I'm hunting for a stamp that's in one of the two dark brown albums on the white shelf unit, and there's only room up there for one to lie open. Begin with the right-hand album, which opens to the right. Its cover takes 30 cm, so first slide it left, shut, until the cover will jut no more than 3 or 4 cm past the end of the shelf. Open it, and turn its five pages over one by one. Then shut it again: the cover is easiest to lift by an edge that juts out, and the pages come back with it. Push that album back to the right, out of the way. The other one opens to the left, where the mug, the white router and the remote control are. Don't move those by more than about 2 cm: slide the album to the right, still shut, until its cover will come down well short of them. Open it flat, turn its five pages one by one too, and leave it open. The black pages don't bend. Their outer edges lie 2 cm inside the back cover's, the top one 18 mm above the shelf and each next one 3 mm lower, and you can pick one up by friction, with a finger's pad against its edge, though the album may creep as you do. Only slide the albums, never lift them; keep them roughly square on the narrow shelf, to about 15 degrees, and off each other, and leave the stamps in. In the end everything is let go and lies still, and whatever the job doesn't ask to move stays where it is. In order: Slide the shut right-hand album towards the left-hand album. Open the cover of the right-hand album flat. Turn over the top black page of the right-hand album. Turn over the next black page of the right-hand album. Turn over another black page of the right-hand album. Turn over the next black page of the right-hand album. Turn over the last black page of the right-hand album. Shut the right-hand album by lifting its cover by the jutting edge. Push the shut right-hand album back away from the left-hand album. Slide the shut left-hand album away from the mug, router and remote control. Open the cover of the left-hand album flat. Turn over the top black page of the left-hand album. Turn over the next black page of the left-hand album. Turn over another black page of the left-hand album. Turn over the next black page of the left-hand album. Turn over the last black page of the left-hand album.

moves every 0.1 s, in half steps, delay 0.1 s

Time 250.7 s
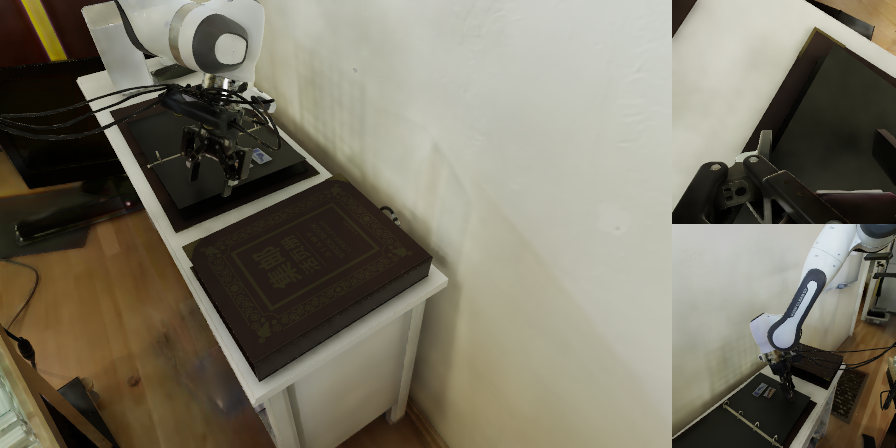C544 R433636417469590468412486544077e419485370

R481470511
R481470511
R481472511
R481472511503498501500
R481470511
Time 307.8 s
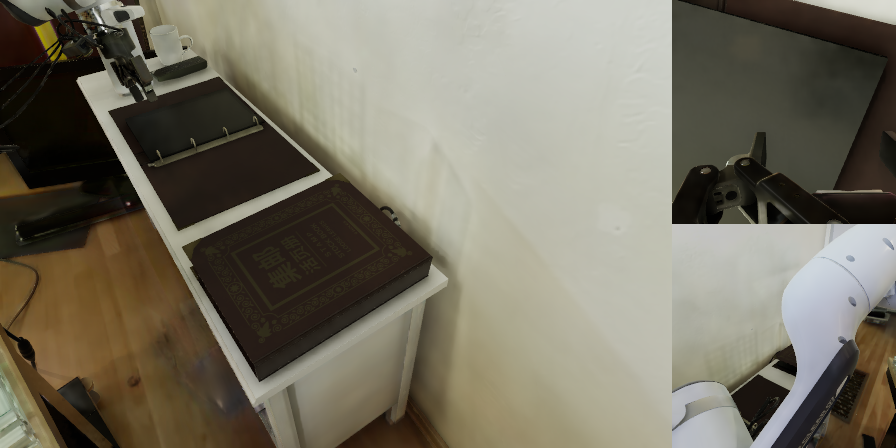C544 R381630498527595482430532564085e368513402

R515446478
R511472474
R508492473
R506500473
R508500477
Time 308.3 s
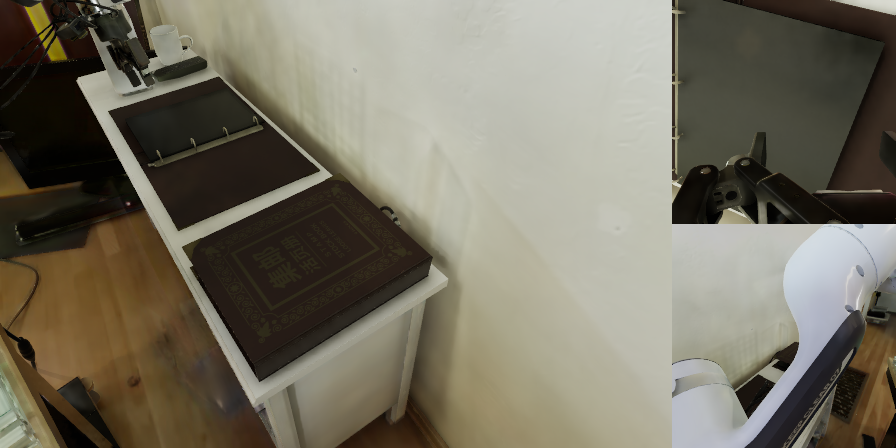C544 R382622498527595482431532565085e368506402

R506498482
R501498487
R497500493
R495504498
R494506502
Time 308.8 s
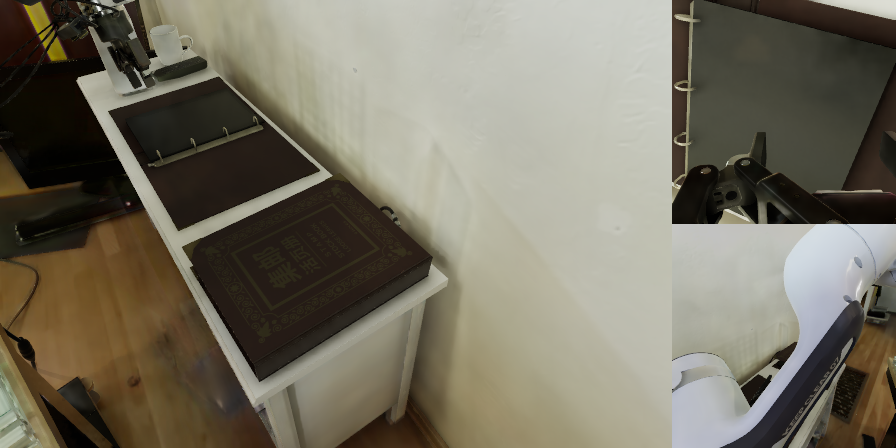C544 R383621495526594480431533565085e370504401

R498506505
R501504506
R502502506
R502502506
R502502504
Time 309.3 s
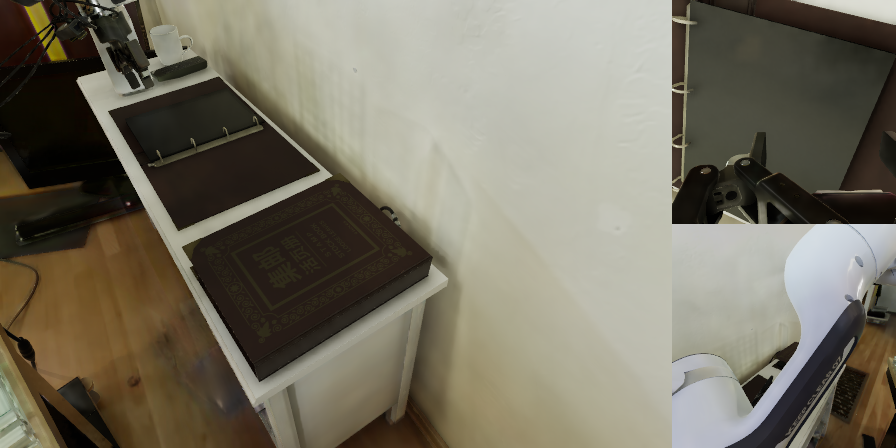C544 R382621495526595481431532564085e370503401

R502502504
R502502504
R502502504
R502502504
R502502504
R502502504
R502502504
R502502504
R502502504
R501502502
R503478466503504503500
R507452430508508508500
R509426394512512512500
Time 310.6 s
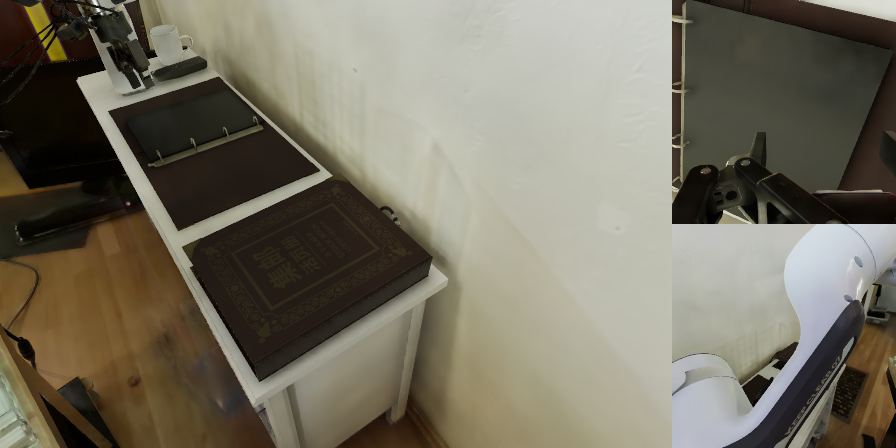C544 R382621496525595482431530566085e370501400

R511402363511514515500
R506412376506510513505
R497414356504510514505
R490418350507512517500
R487438377506510513500
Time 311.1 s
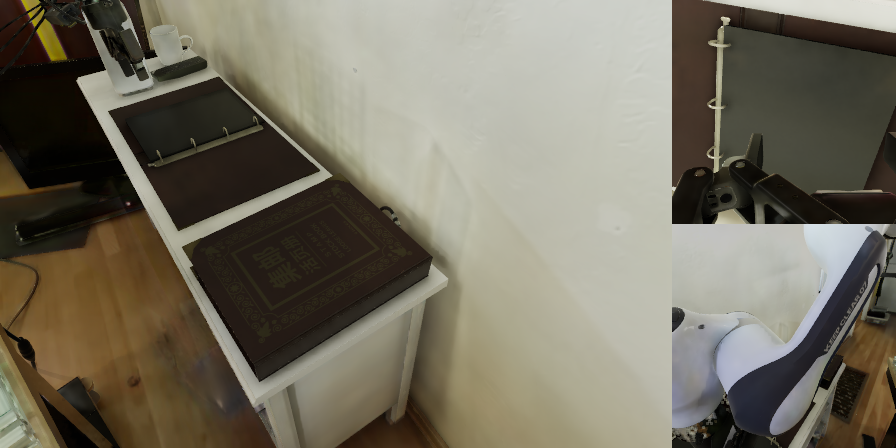C544 R386610483518598489434521572089e377480392

R491452404502508510500
R491468434501506506500
R488482457500504504500
R487488471500504504500
R490490476500504504500
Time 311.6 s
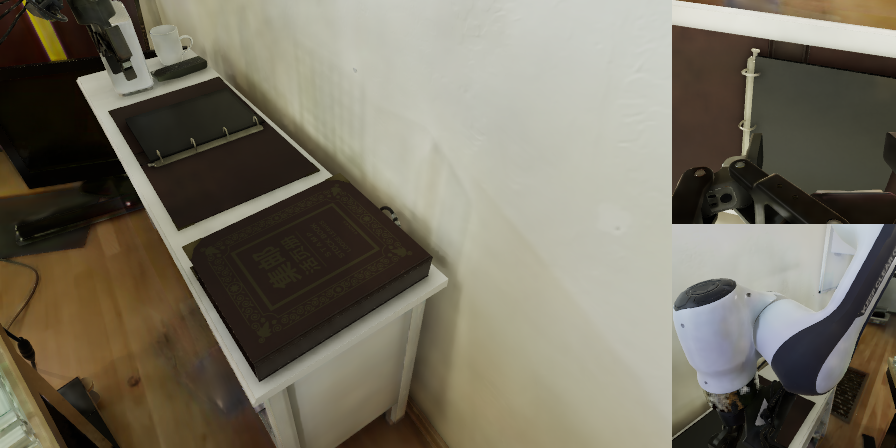C544 R385604472515598490435517574089e378468383

R494490481
R499490487
R501492493
R501496497
hold
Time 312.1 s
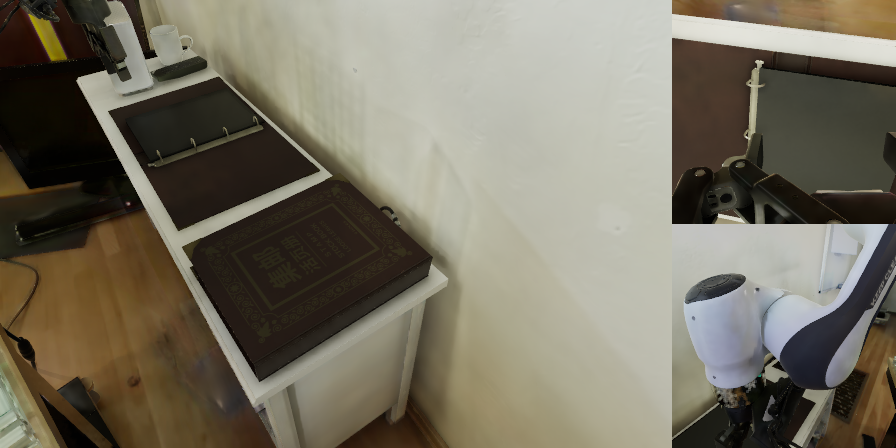C544 R384602469513599490436516575089e378466382

R499504503
R500504504
R500504504
R500504504
R500504504
R500504504
R500504504
R500504504
R500504504
R500504504
R500502504
R500502504
R502500504
hold
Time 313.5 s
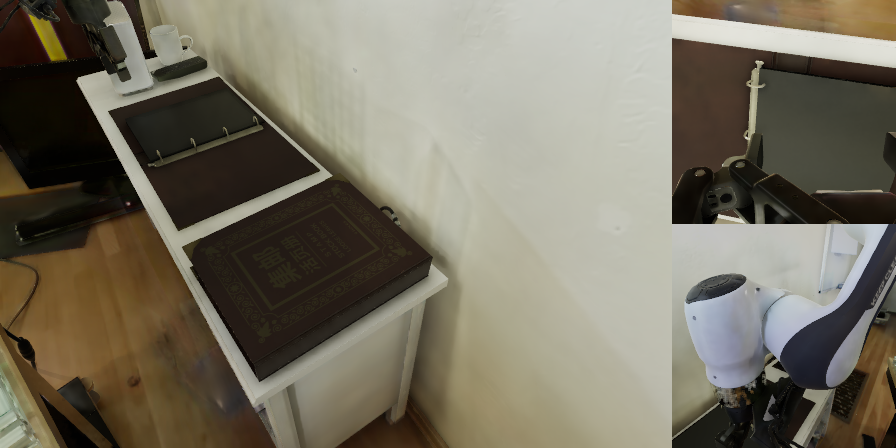C544 R384603469513599490436516575089e378466382

hold
hold
hold
hold
hold
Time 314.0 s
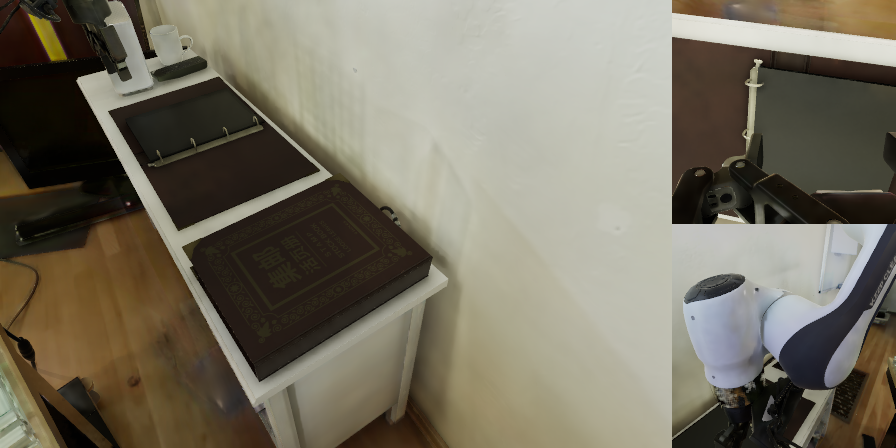C544 R384603470513599490436516575089e378466382

hold
hold
hold
hold
hold
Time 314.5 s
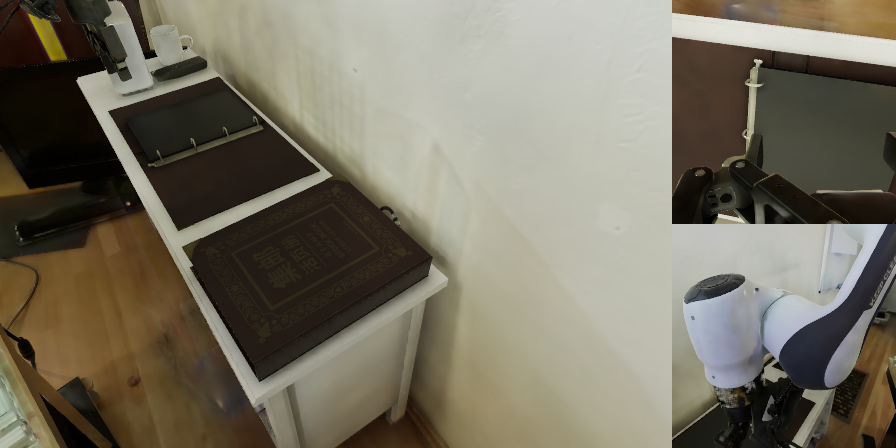C544 R384603470513599490436516575089e378466382

hold
hold
hold
hold
hold
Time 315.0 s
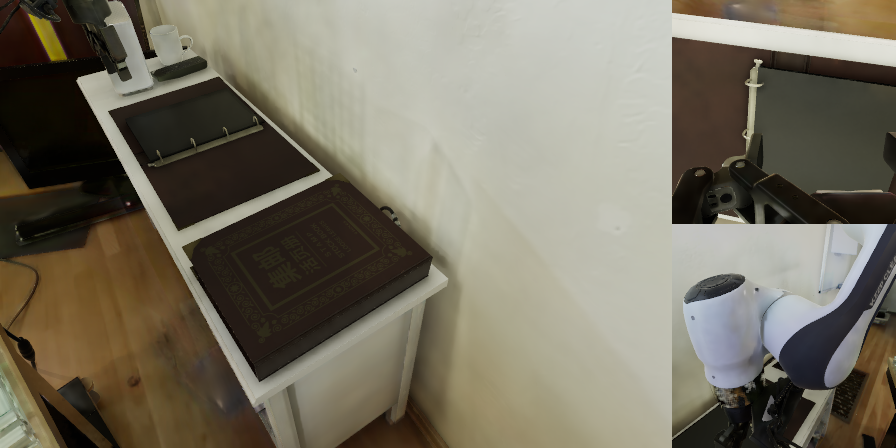C544 R384603470513599490436516575089e378466382

done
